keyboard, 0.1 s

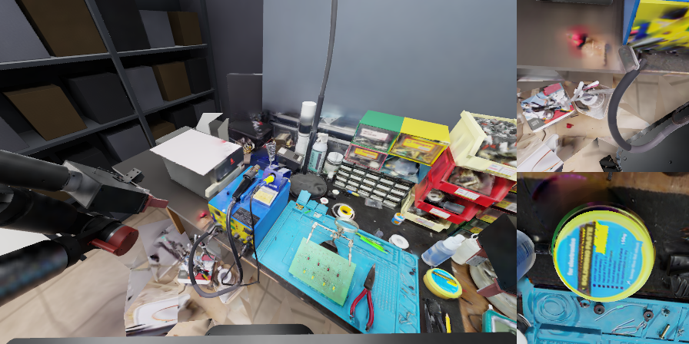R 550 482 170, 6 100 -3, -46 0 -89, 70. L -270 336 301, 31 81 49, 86 -2 -51, 70. Base. Camera 599, 0 64 77, 100 0 0

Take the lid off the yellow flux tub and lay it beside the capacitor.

R> f7 s6 e8 j1 L> d20 r12 s5 i3 e5 l2
